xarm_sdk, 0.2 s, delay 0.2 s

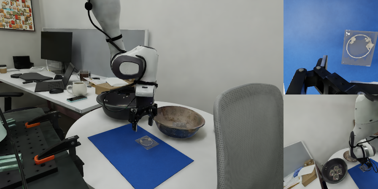R 525 -36 82, -2 -2 -100, 100 4 -2, 88. Camera 82 -538 447, 62 73 -30, 77 -63 5
arm.set_servo_cartesian([525.0, -36.2, 82.4, -179.0, 0.9, 92.1])
arm.set_gripper_position(846)

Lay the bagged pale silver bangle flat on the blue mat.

arm.set_servo_cartesian([546.7, -33.3, 52.4, -180.1, -0.1, 89.9])
arm.set_gripper_position(850)
